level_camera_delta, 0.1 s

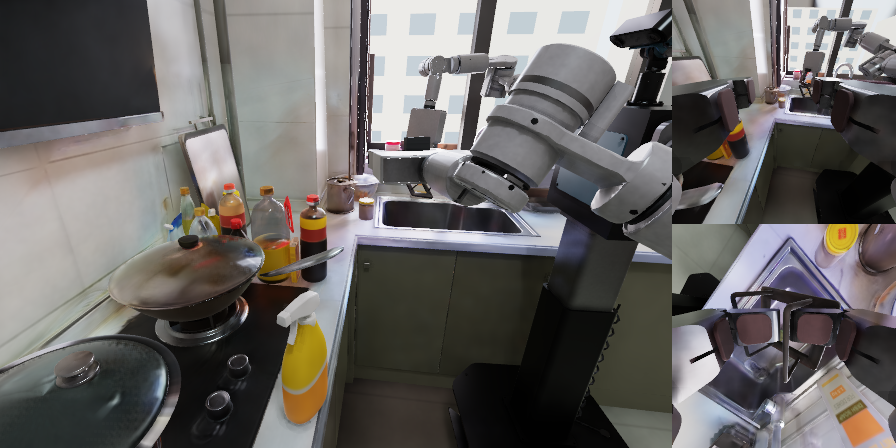R 336 369 1388, -13 99 -9, -54 0 84, 0. L 140 147 736, -1 14 99, 100 1 1, 100. Camera 767, 0 38 92, 100 0 0

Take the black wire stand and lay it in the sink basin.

R500502501500500500500 L502507503499501499501
